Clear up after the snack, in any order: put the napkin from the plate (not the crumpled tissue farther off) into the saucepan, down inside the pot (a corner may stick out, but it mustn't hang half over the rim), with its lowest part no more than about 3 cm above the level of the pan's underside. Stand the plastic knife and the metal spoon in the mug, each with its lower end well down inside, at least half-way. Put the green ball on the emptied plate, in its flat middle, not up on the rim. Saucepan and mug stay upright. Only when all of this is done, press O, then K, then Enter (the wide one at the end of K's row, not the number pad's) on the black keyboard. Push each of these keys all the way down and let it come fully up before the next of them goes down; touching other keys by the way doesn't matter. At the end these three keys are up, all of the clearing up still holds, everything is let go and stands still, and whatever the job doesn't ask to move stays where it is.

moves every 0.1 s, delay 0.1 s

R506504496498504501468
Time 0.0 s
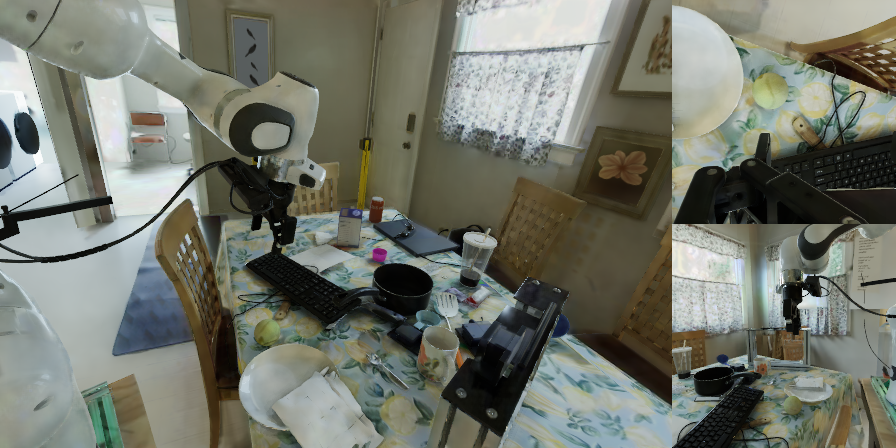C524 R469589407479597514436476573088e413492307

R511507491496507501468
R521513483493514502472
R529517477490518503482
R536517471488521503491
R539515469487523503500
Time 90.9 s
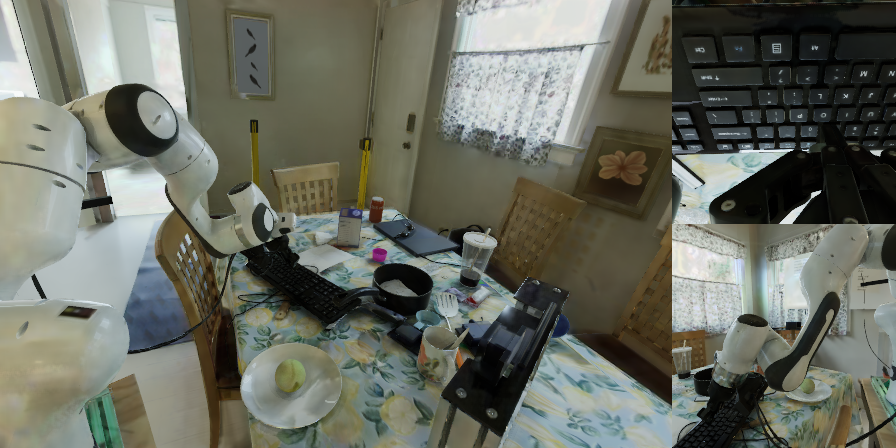C524 R479648480540587530431507572000e416526376

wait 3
R501503499
R502506499
R502509499
R502510500
R502511501
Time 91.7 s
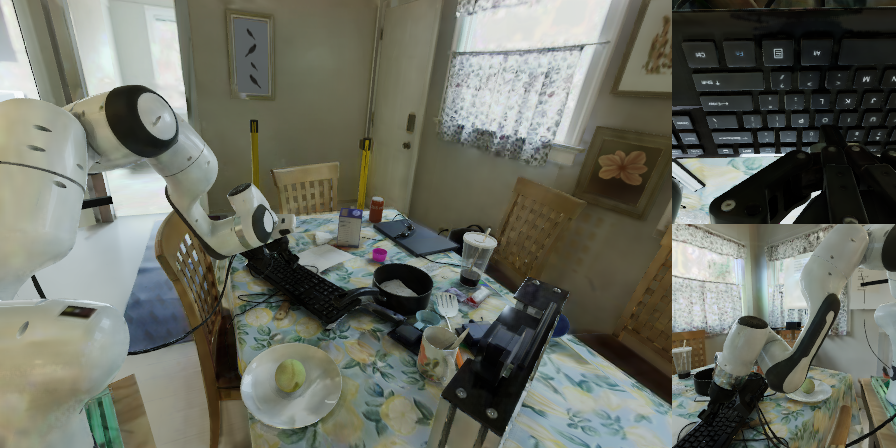C524 R479650479540587530431507572001e416527377

R502510502
R503510503
R503507503
R503505503
R502504502
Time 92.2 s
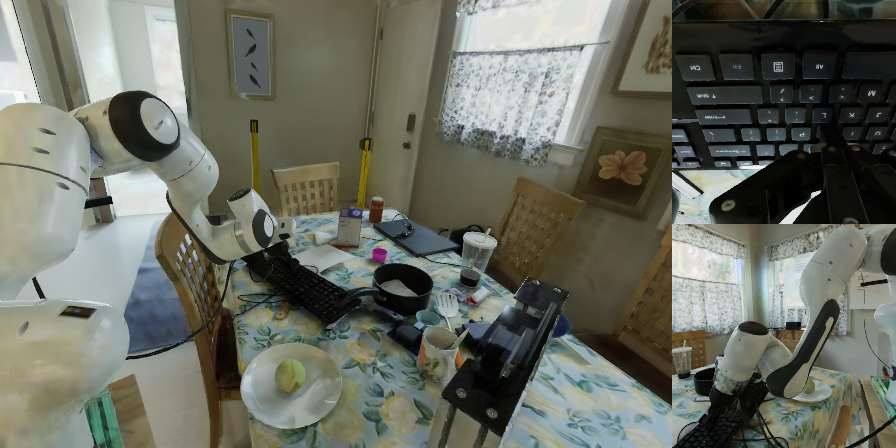C524 R480652480541586530431508572000e416529378

R502504501
R502504501
R502504501
R502504501
R501504500
R499504500
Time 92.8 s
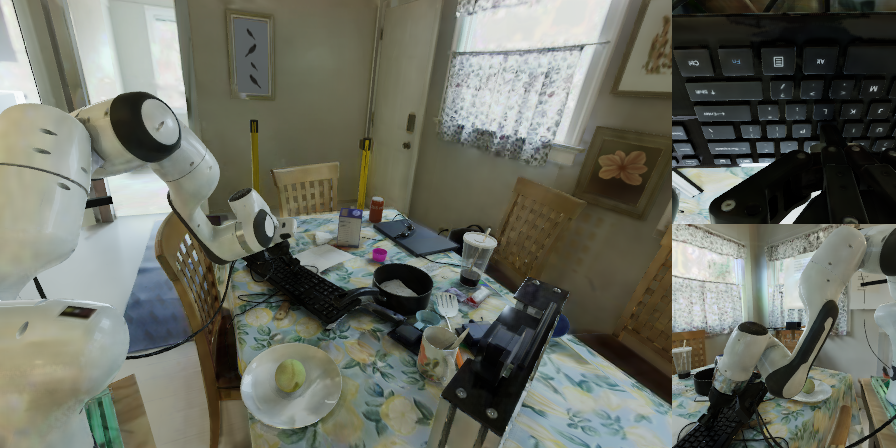C524 R481652480541586530431507572000e416529378

R498504499
R498504499
R498504499
R497497499
R496489498
R496483498
R495477498
R485479494
R478483490
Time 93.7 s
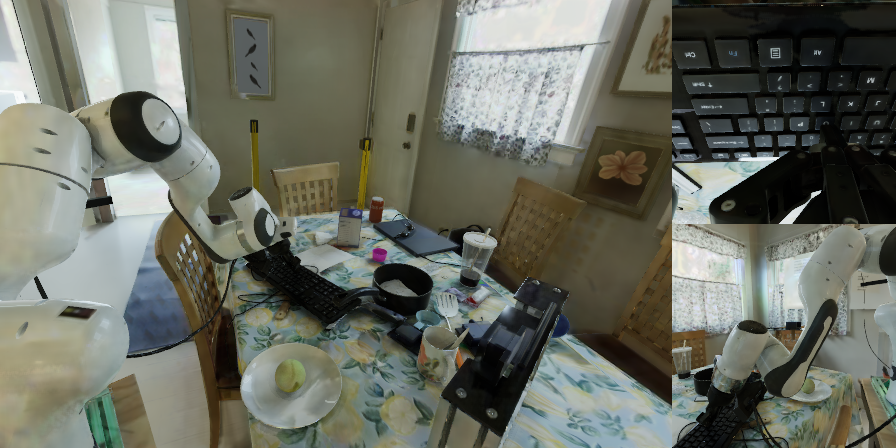C524 R480650481541586532431506572001e416529378

R474488487
R478496484
R486501484497501501500
R493502485
R498502487
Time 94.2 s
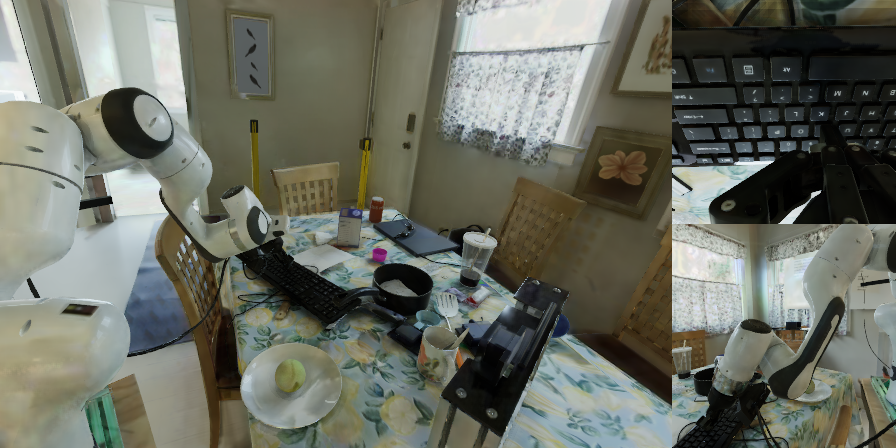C524 R475651481540586532431506572000e413528377

R498503489
R498504491
R499505492
R499505494
R498503495
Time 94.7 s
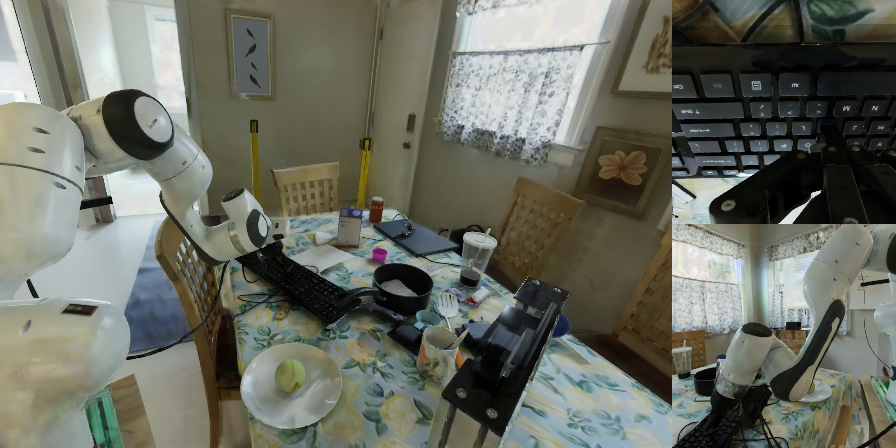C524 R475653480540586530431507572000e413528377

R498503495
R498503495
R498503495
R498503495
R498503495
R498503495
R498503495
R498496494
R497489494
R496483494
R495477494
R505475484
R514475473
R522478462
R525480457
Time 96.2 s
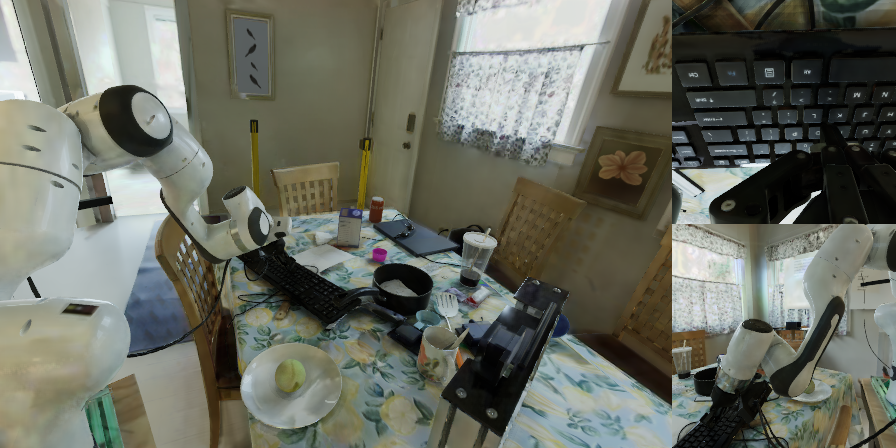C524 R479650477541586530433507574001e414526376

R516483466499497501500
R513485469499497501500
R510487472499496501500
R509487474499496501500
R507487478499496501500
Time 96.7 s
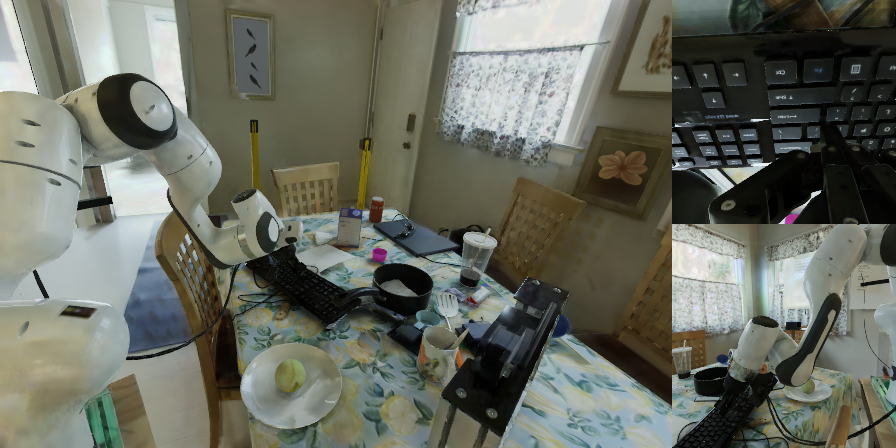C524 R488649467541586529433507574001e418523374

R503491484499496501500
R498495490499496501500
R495498494499496501500
R493500496500496501500
R495501497500496500500
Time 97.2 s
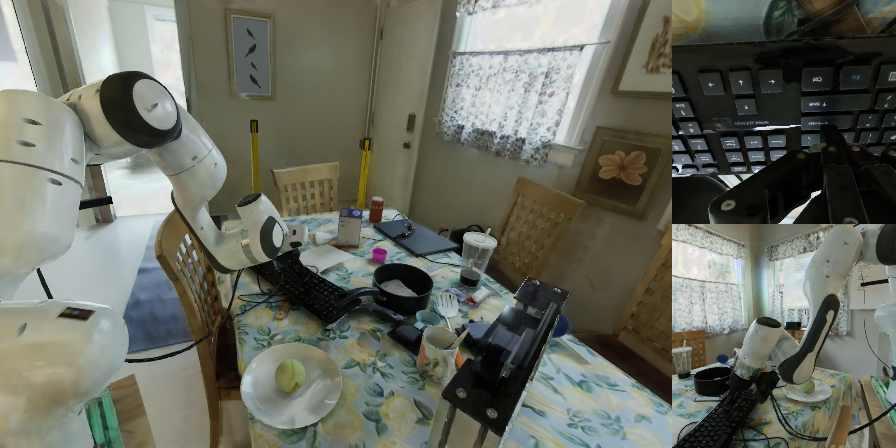C524 R489650464541587529433506574001e419522373

R497502498500497500500
R498504498499497500500
R498503499
R498501499
R498501499
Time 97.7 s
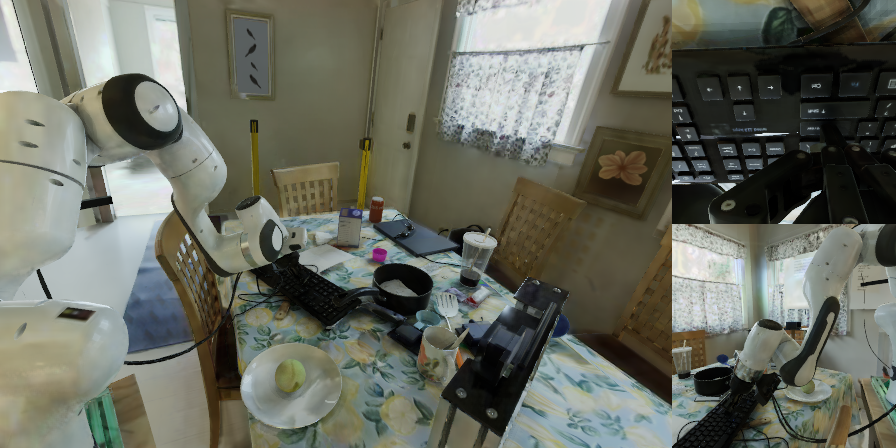C524 R489652463541586530433506574001e419523374

R498501499
R498501499
R498501499
R498501499
R498501499
R498501499
R497490499
R496480498
R491461495
R486444491
R479431483498498500540
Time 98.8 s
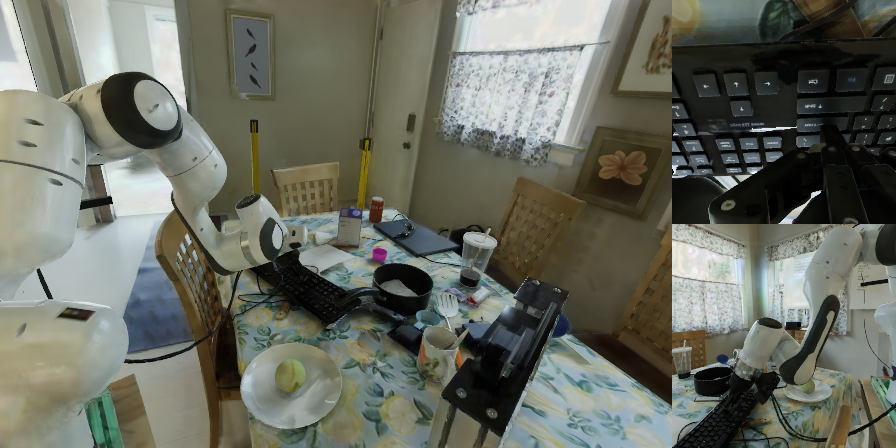C524 R489645465541585532432506573002e418518369

R472425475498498501540
R469432470497499502540
R470442468497500503540
R477463472497501503540
R484479477498501503540
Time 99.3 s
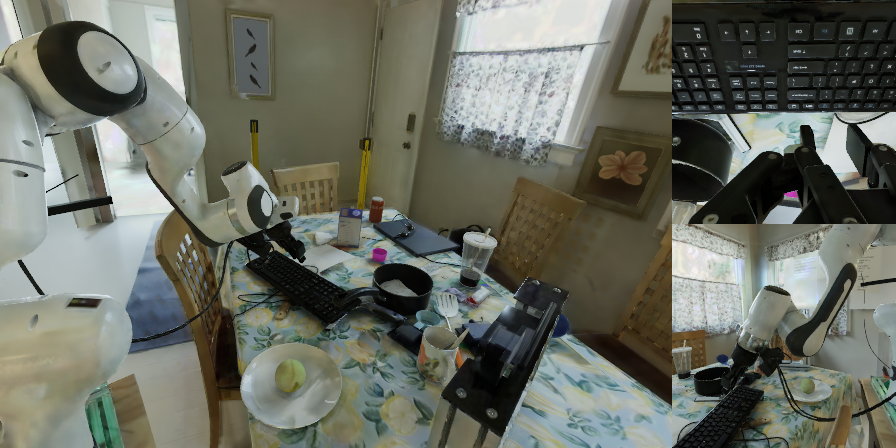C524 R483625462542585532431507572040e414509359

R490490481498501503540
R493494485498501502539
R494494488498501502530
R494493490499501502522
R494492491499500502513
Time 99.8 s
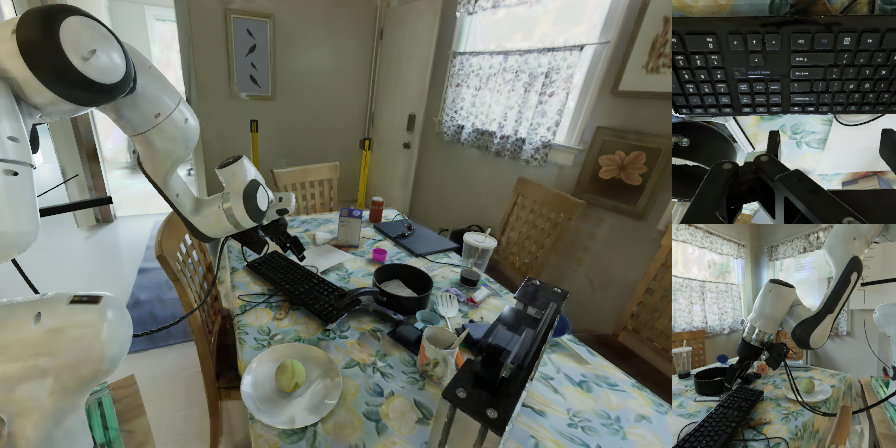C524 R481625459541586531431507572085e414505355

R495493493
R497496495
R499498498
hold
R501502502
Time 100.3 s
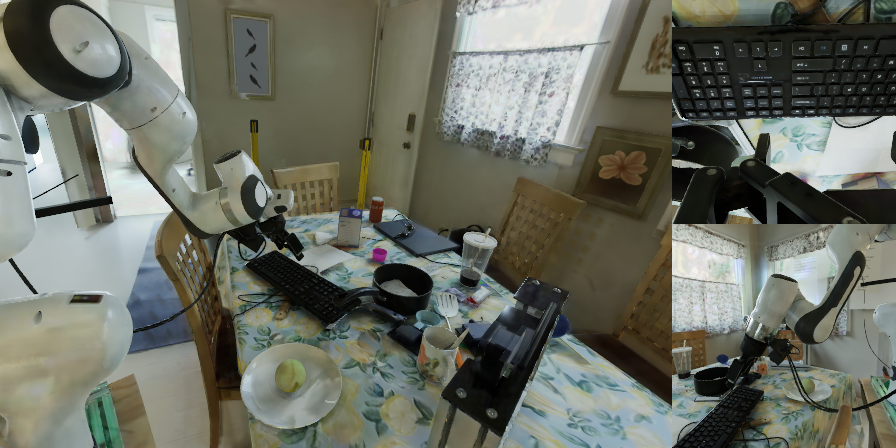C524 R480622457539587530431506572089e415503351

R502502502
R502502502
R502502502
R502502502
R502502502
R502502502
R502501503
R501501503
R501500503
R501499503
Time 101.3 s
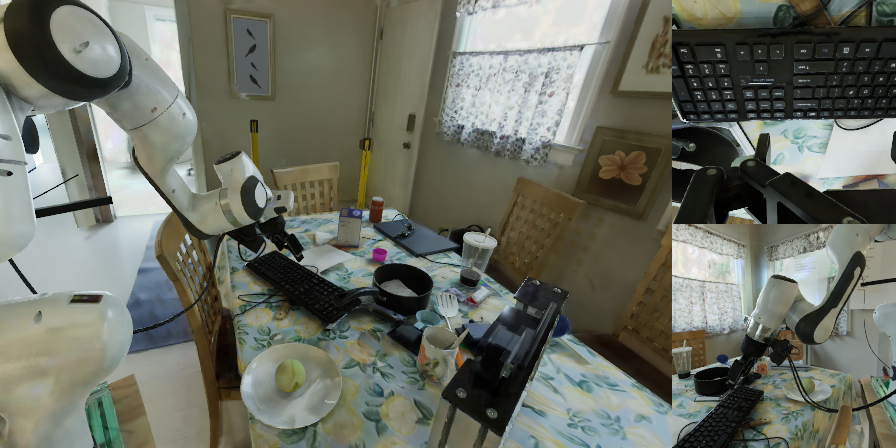C524 R480623456539587530431507572089e415503352

R501498504
R501498504
R501499503
hold
hold
hold
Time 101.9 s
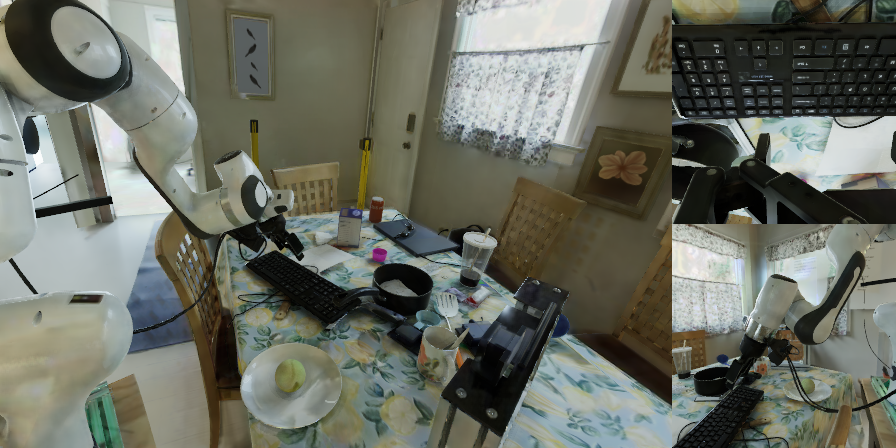C524 R480623457540587530431507572089e415504352

hold
hold
hold
hold
hold
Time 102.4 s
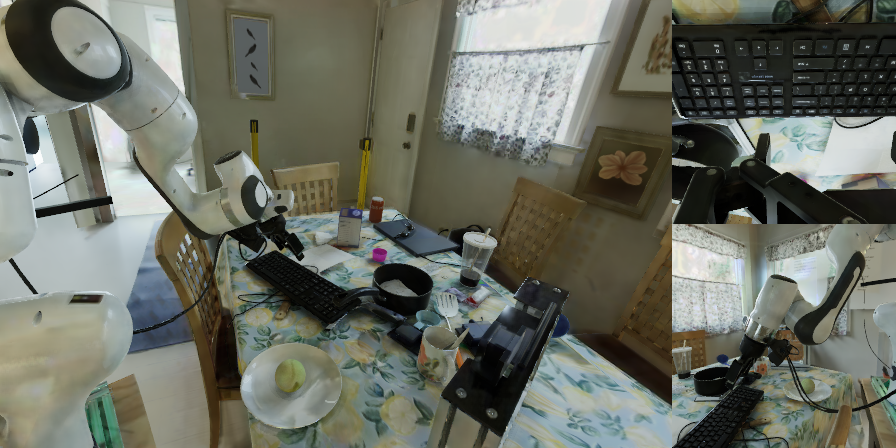C524 R480623457540587530431507572089e415504352

hold
hold
hold
hold
hold
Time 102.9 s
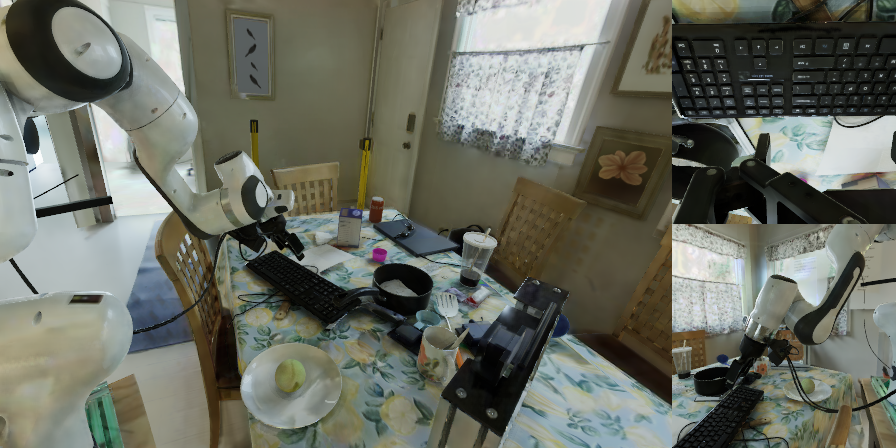C524 R480623457540587530431507572089e415504352

done
